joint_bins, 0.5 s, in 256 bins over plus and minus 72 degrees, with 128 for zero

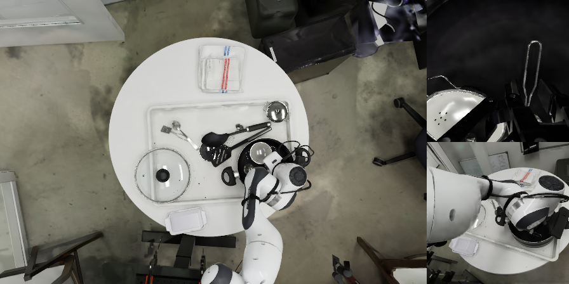R joints -43 77 15 -65 -10 135 -117, 605 -358 36, 1 15 -99, -100 6 0, 28. Camera 650 -115 1526, 4 0 -100, 8 -100 0

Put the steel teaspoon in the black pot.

135 101 131 97 134 135 152 79
